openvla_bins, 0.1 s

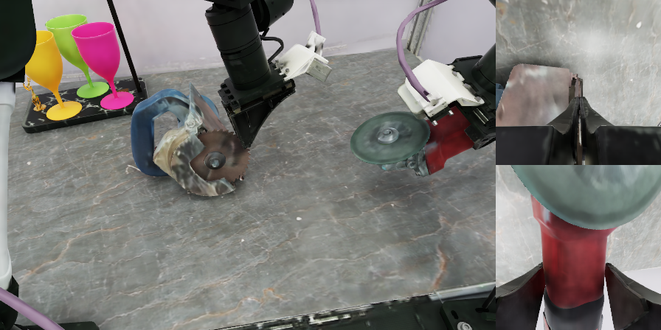R 304 -57 474, -16 54 82, -33 -82 47, 62. L 2 -45 537, 31 71 63, 29 57 -77, 3. Camera 441, -4 -73 -68

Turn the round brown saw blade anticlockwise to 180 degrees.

128 128 128 128 128 128 61 124 126 125 129 132 123 4
